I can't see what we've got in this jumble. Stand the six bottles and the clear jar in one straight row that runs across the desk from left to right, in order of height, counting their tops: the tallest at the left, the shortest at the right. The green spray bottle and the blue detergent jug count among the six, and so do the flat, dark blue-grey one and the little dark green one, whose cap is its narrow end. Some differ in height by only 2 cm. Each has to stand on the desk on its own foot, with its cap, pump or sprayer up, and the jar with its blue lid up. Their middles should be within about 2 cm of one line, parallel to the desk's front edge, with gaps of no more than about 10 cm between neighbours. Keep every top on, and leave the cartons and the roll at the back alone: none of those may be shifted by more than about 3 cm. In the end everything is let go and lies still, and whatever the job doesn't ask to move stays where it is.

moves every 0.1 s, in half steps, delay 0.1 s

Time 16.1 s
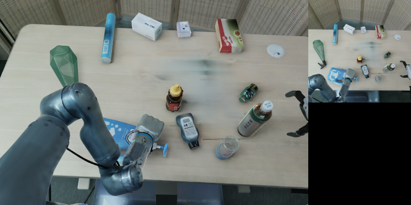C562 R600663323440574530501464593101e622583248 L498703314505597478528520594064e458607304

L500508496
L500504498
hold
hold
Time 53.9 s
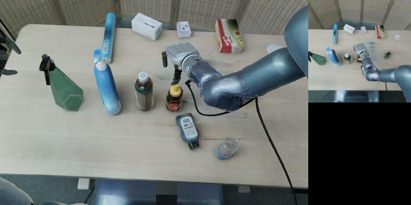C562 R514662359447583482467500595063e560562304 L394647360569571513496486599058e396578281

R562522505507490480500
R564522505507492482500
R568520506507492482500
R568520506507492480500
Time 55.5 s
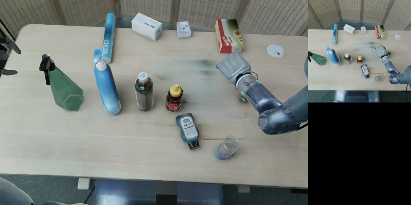C562 R569678364501600501447499585064e578579302 L394647360569571513496486599058e396578281

R556526501511494481500
R550524499509494483500
R544522498507496488500
R534516500507496490500
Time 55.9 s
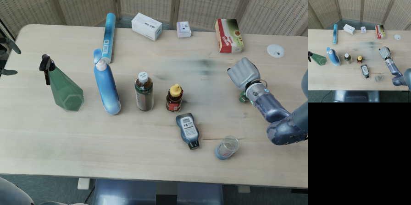C562 R580683365513599509444500583064e581588300 L394647360569571513496486599058e396578281

R522512499506496492500
R516514499504498494500
R514514501
R512514499502498496500
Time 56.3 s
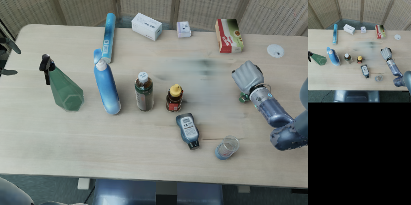C562 R585686365518598513443499582064e583593298 L394647360569571513496486599058e396578281

R510512499
R508512498502498496500
R508510500
R508510500
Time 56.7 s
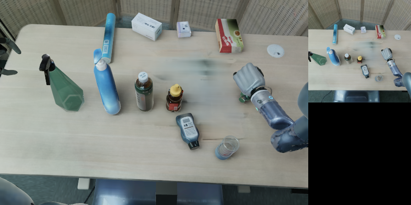C562 R587688365520597514443500582064e583597297 L394647360569571513496486599058e396578281

R508510502502498498500
R504508498
R500504496
hold
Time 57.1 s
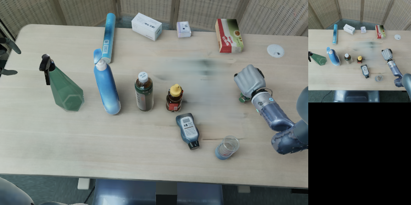C562 R588690365521597515442499581064e584600295 L394647360569571513496486599058e396578281

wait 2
R504526500
R506548500
R506544494
R504534496
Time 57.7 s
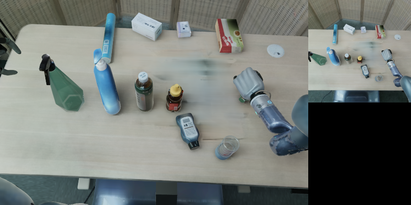C562 R589695365521597516442499581064e583605293 L394647360569571513496486599058e396578281

R504530502
R504534496
R502526498
R502520498
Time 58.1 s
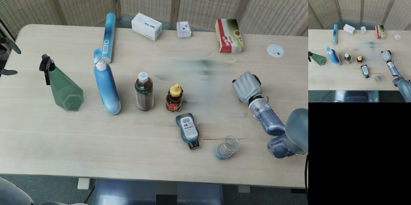C562 R590701365521597516442499581064e582612289 L394647360569571513496486599058e396578281

R502518498
R502516498
R502514498
R502514498
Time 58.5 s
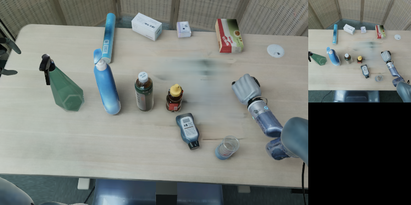C562 R590704365521597516442499581064e582616286 L394647360569571513496486599058e396578281

R502516498
R500512498
R500504498
hold
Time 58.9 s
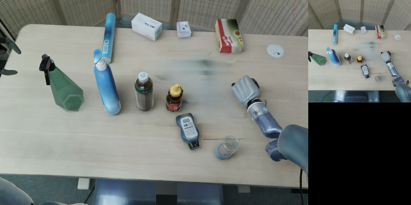C562 R590707365521597515442499581064e581619284 L394647360569571513496486599058e396578281

hold
hold
hold
R500498502500500498460
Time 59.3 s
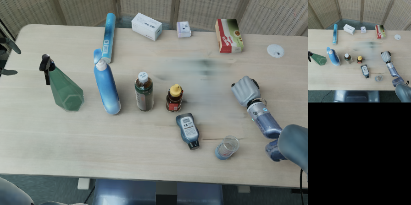C562 R590707365521597515442500581064e581619284 L394647360569571513496486599058e396578281

R500500502500500500460
R498500502500500500460
R500502498500500500463
R500502498500502500463
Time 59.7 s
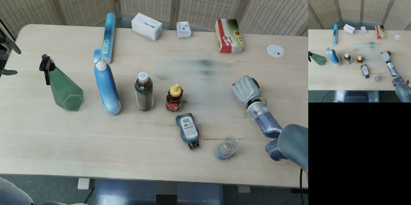C562 R590706365521597515442500581041e581618284 L394647360569571513496486599058e396578281

R500500500500500500463
R498482500
R500464500
R502440508
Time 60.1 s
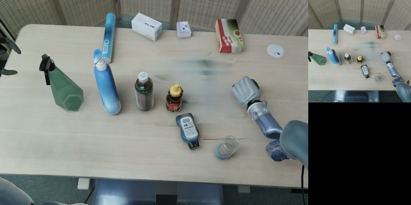C562 R590705364521597514441501581041e582615286 L394647360569571513496486599058e396578281

R500430508
R500454508
R500482508
hold
